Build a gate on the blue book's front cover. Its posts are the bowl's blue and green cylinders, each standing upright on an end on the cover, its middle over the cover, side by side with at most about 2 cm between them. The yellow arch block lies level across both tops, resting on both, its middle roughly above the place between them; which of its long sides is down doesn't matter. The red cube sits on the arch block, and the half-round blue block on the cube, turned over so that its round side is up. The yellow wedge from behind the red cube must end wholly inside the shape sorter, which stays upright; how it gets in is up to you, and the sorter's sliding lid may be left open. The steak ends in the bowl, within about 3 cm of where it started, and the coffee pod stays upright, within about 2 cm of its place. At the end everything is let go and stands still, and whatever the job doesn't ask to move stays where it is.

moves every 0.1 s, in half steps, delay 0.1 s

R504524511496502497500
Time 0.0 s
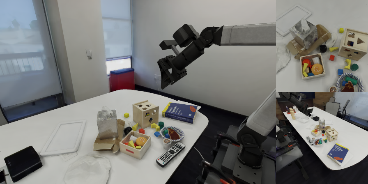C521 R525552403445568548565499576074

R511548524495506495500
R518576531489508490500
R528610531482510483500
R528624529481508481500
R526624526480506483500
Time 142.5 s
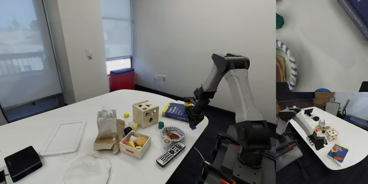C521 R578637447466590526586520547031

R490490502534468531490
R488486510536468532490
R486480526538466530490
R484480536538466530490
R484486538538466530490
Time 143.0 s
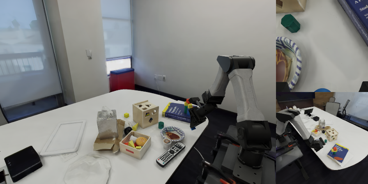C521 R578637449446576536574523563031

R486492538538468530490
R489486549540468530490
R490480555542470531490
R490476555546470529490
R490476551544470529490
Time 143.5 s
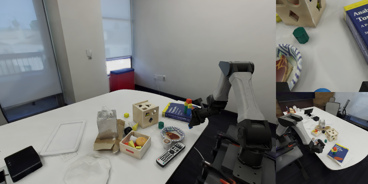C521 R577638455427556540559521578031

R489480547542470531490
R490480549544470531490
R491482545544470531490
R491484543544470529490
R492496537540474526490
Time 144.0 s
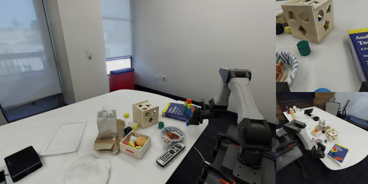C521 R576639463413532537543512590031

R494504527533480521490
R495510519526484518490
R500504516520488513490
R502500514517492509490
R504498513516494504490
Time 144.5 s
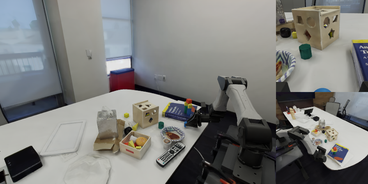C521 R575643466407517532533505594031

R504502513512496502490
R504508511512498502490
R504510511510498502490
R503510507506498501490
R505504509
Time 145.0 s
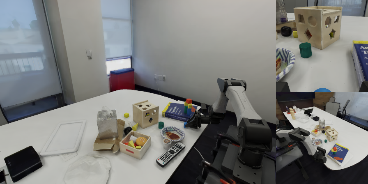C521 R575645466406515531531502595031

R506498511508500501490
R506498511508500499490
R505500507
R503500505
R503498505
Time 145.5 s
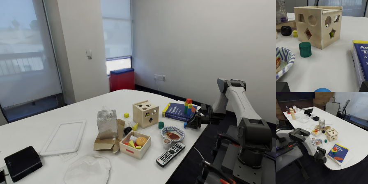C521 R575646467406515531531501595031

R503498505
R503498507
R503498507
hold
hold
hold
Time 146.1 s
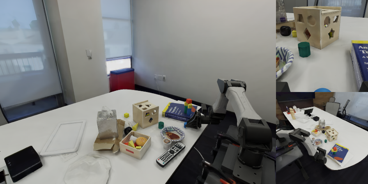C521 R575646467406514531531500595031

hold
R498500500500500500540
R500500500500500500540
R500500498500500500532
R500500500500500500510
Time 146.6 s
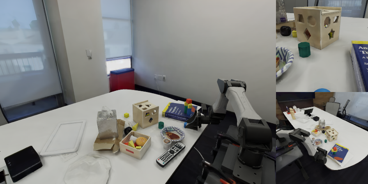C521 R575646467406514531531500595068

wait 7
R501454508504500499500
R504410515509500497500
R500392514505500491500
R497382520507500483500
R497406520506500471500
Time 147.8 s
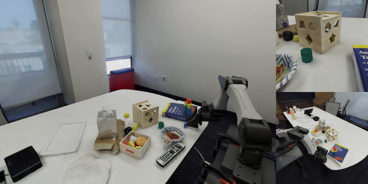C521 R575638467406515530531504595073

R495438509500500460500
R489464504497498453493
R493472509498498447493
R499468518500498445500
R505460523501500443500
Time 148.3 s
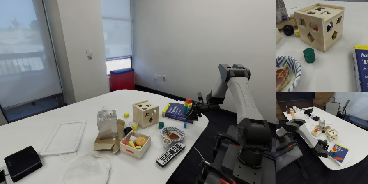C521 R574630465411537526531507595065

R506456527501500443500
R506456525501502443500
R507466521496502445500
R508474513492502446500
R508476513492502446500
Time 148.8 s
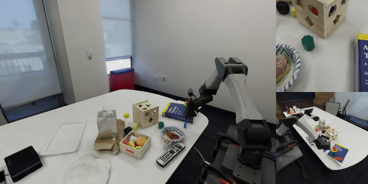C521 R573628466427565520529504595066

R510474514492504446500
R509468518494504446500
R509464518494504446500
R510466516494506448500
R510472514494506448500
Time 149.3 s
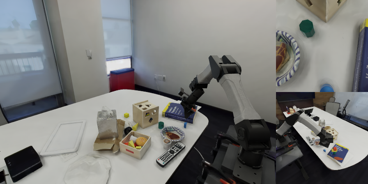C521 R573626466450586511528504596066

R511484508490506448500
R512494504488506448500
R510506500486506447500
R510508498486506447500
R510506502488506448500
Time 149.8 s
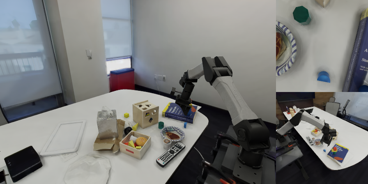C521 R573623467478597503528503596066

R510504503490506448500
R514514504493506452500
R514522502496506459500
R514524500497506467500
R514520498499504478500
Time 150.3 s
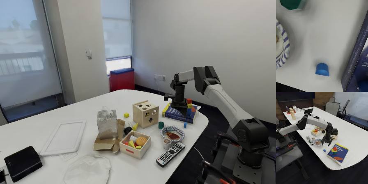C521 R574626468505600496529502596066

R510514500502504486500
R507512497501504492500
R505516493499502494500
R506522489497502493500
R506526485495502495500
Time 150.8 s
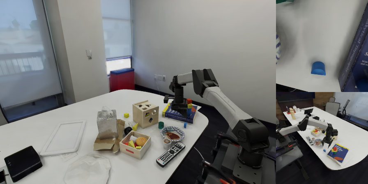C521 R575628470511599498530499595066

R505522483495502495500
R505520481493502495500
R505516481493502495500
R504514484495502495500
R504514484495502495500
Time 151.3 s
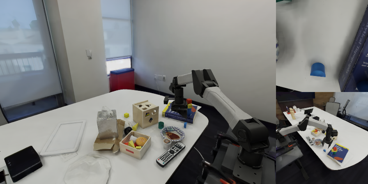C521 R576630470511599498530499595066

R504512484495502495500
R502512486494502497500
R500508490
R499506492
hold
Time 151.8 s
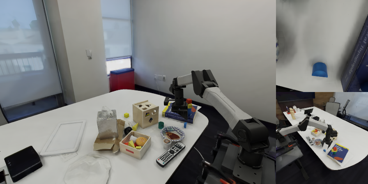C521 R576631468512599496531500595066

hold
R498494502
R497494504
R497494504
R497494504
R497494504
R497494504
R497494504
R498506502501510504500
R496518499503520507500
R496530497503528509500
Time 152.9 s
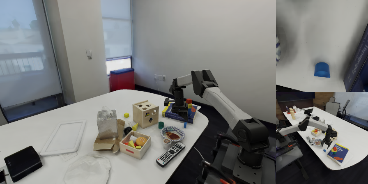C521 R576632467513599495533501594066

R497542493502532510500
R502554490498526510500
R502564484495520509500
R507556481493512507500
R511554483493508505500
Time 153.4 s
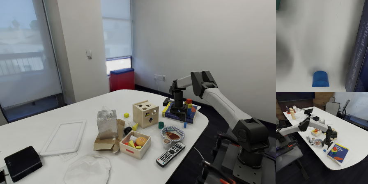C521 R574637468510600499544497590066

R512548488493506505500
R511546492495504505500
R511540492495504505500
R509536491495504505500
R510536489493504503500
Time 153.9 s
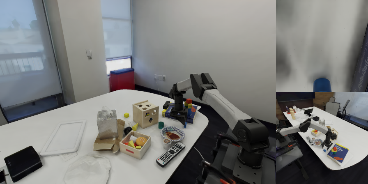C521 R575642468509600498545498589066

R510540489493504503500
R509540491495504503500
R508532499499504506500
R508520503499504506500
R509518495497504506500
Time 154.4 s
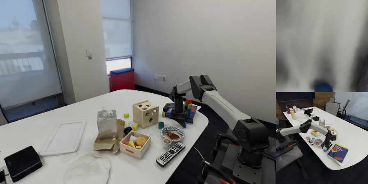C521 R575646467509600497545498589066

R511518496497504504500
R509516495497504504500
R509516495497504504500
R509516493495504503500
R509516493495504503500
R507512495
hold
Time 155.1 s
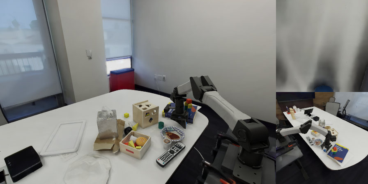C521 R576649466508600495547500588066

R495494505
R495492507
R497492508
R497494506
hold
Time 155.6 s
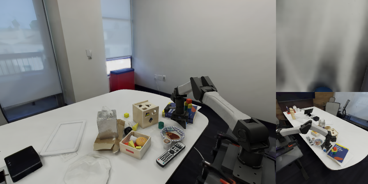C521 R576649467507600496547500588066

hold
R500498502502500500460
R500498502502500500460
R500496498500500500472
R500498498500500500490
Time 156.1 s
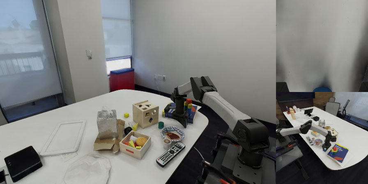C521 R576649467507600496547500588032

R500496498500500500491
R500496498500500500491
R499452508504500501490
R498408516508500501490
R498368526519502507490
R500338540532506513490
R504344541541510520490
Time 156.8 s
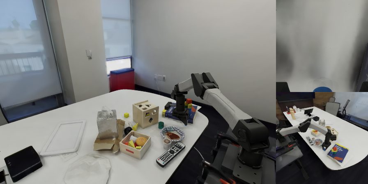C521 R576640466506600497547500588032

R511366536542514527490
R518414513534516527490
R518452499526516528490
R514474490522514528490
R511476492522512530490
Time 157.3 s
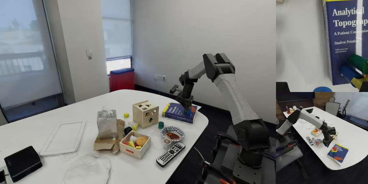C521 R579620472491596526557484580032

R510464498526512530490
R510454503530514531490
R509450505532514529490
R508454503530514531490
R508458499528514531490
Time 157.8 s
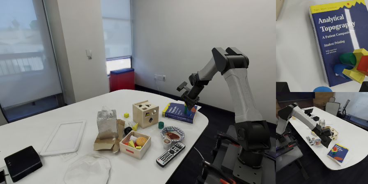C521 R582618473478586546568479571032

R510462498526514530490
R510462498526514530490
R510460500528514531490
R510460500527512532490
R510460500525512532490
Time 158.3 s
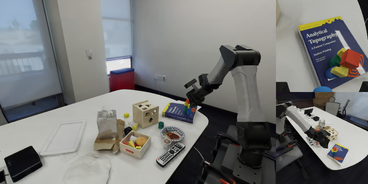C521 R586613473470569566578479558032

R509470497523514532490
R507480495521514532490
R507480495521514534490
R511476496521514534490
R512474498523514534490
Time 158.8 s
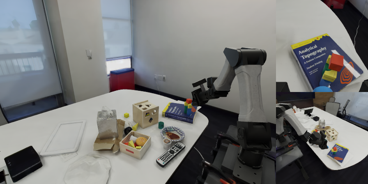C521 R589608474466546582587483546032

R512478498521514534490
R513486496519516533490
R513498494517516535490
R515504494513516534490
R515502496513516534490
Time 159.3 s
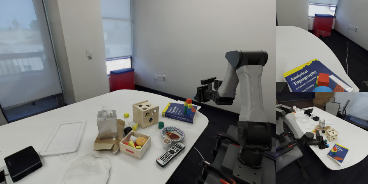C521 R592598476468517593594489534032

R512506498507512523490
R510516498498508516490
R510522498493506509490
R512520500495506505490
R510518500495506503490
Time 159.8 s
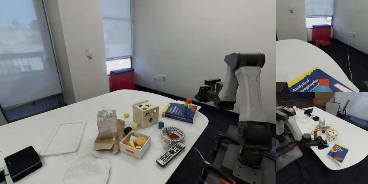C521 R592596476470507595595499531032

R510520500496506501490
R510516502496504501490
R508510501
R506502501
hold
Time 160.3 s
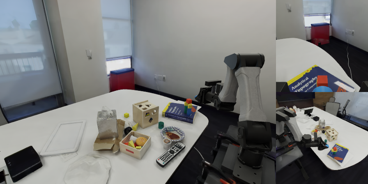C521 R593598476471509595596501529032

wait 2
R490502525
R479504545
R476498567504498499490
R468486578506496499490
R466482580506496499490
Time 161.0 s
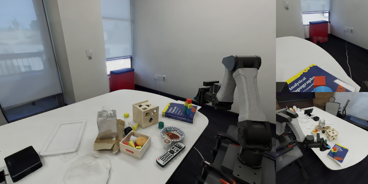C521 R593601482472511595596501528032

R468482578508498499490
R469490572506498499490
R472500565
R477500543
R482508528
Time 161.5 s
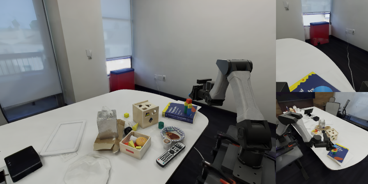C521 R589602495472510595596501528032

R483514518
R483512516
R482510511
R482500511506496499490
R482498511506496499490
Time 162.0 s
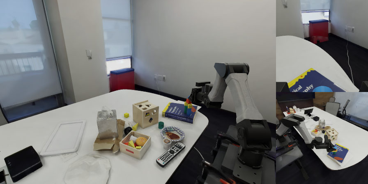C521 R589607496472512595596501528032

R482500511506496499490
R482500511506496499490
R482504511504496499490
R480506509
R481506507
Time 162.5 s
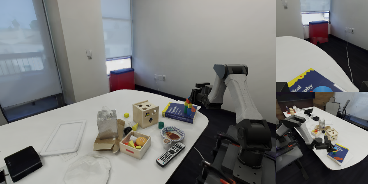C521 R589609497473510596596501528032

R481504505
R481504505
R481504505
R485504504
R491504503
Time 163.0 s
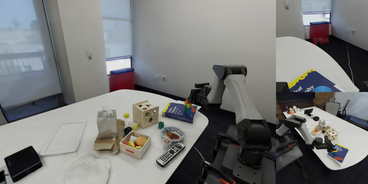C521 R588609497471509595596500529032

hold
hold
hold
hold
R498502500500500500535
R498502498500500500535
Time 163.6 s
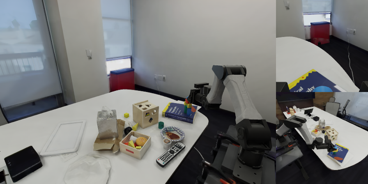C521 R587609498471509595596500529036

R498500500500500500526
R502490500
R504488501
R504488501
R502506490498504500500
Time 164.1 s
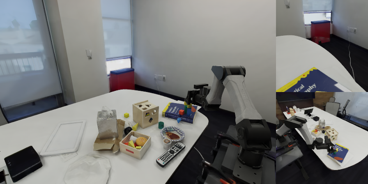C521 R586611497471510595596501529067

R501520480496506497500
R501522478496506497500
R500528476494508497500
R502530476494508497500
R502532476494508497500
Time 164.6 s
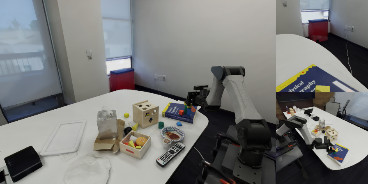C521 R587613495474512596597501526067

R503532482494508497500
R504534488496506497500
R503532490496504497500
R502534490
R501530492
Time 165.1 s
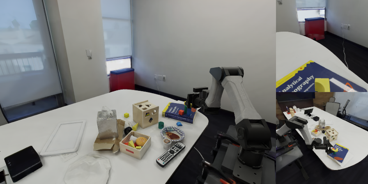C521 R587616494478513597597500523067

R501528494
R499524496
R498516498
R500506500
hold
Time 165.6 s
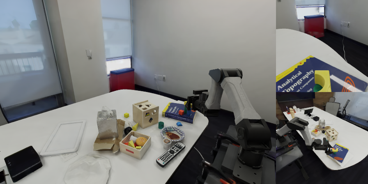C521 R587620493478515596598501522067

hold
R500504500
R498504500
hold
hold
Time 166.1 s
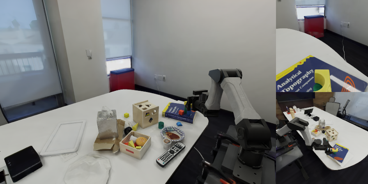C521 R587621492478514596597500522067

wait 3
R502498502500500500482
R502498502500500500482
R502498502500500500495
R500500500500500500505
hold
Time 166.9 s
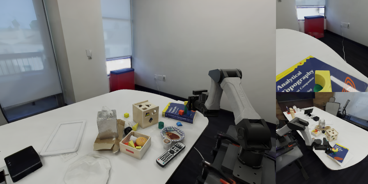C521 R587621493478514597597499522049

hold
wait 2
R500500500500500500489
R500500500500500500489
hold
hold
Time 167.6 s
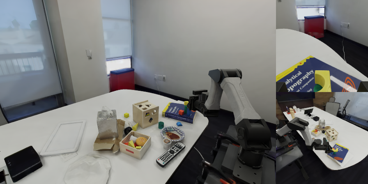C521 R587621493478514597597499522036

hold
hold
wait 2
R500500500500500500492
R500500500500500500492
hold
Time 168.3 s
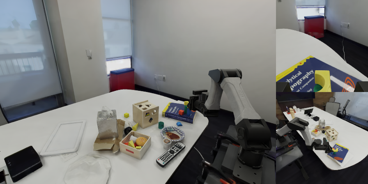C521 R587621493478514597597499522029

hold
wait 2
R500502500500500502493
R500500500500500500493
R500500500500500500493
R500502500500500500504
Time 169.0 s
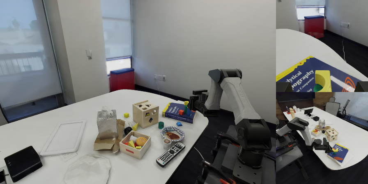C521 R587621493478514597597499522028

hold
R500500500500500500490
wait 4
R500488500
R500474500502500500490
R500472498
R499472494
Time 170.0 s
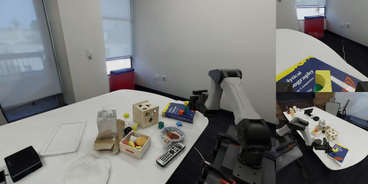C521 R587621493478514597597499522027

R500478488500500500490
R498482484
R498482486
R498482488
R500482490
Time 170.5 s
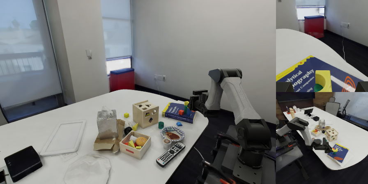C521 R587621492478514597597499522027

R500482490
R500482490
R500482490
R499482496
R500482500
R499484504
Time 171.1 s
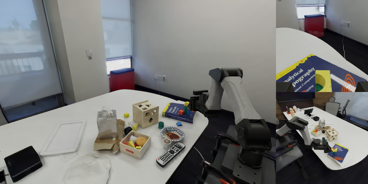C521 R587620490478515596597500522027

R499486504
R499490504
R500494502
R500496502
hold
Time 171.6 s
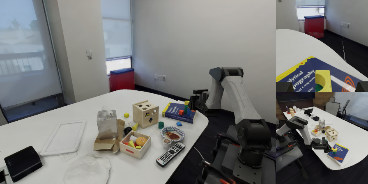C521 R587619490478514597597499522027

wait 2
R498504502
R498506502
R498510500
R498514500
R498516500
R498520500
R498522498
R498522498
R500524498
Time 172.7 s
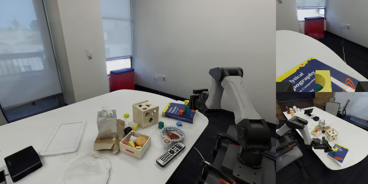C521 R587618491478513597597499522027

R500524498
R500524498
R500524498
R500522498
R500516500
R500504502
